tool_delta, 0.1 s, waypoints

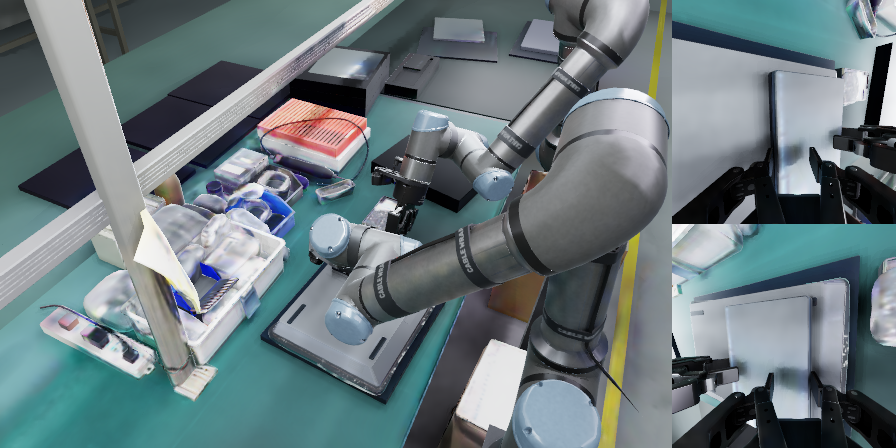R 133 861 911, -26 87 -42, 46 49 74, 49. L 77 857 817, 30 82 48, 43 -57 70, 48. Camera 936, 0 66 76, 100 1 0

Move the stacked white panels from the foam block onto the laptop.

R500496503501501500500 L501498502500500500501
